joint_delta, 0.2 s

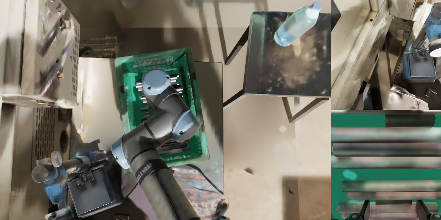R joints -76 -130 -80 -81 100 23, 612 -239 26, -39 7 -92, -18 -98 0, 68. L joints -77 -53 -113 -77 84 12, 363 225 427, 47 0 -88, 0 -100 0, 88. Camera 572 -242 1020, 11 -2 -99, -34 -94 -2

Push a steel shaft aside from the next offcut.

R496486524489497496501
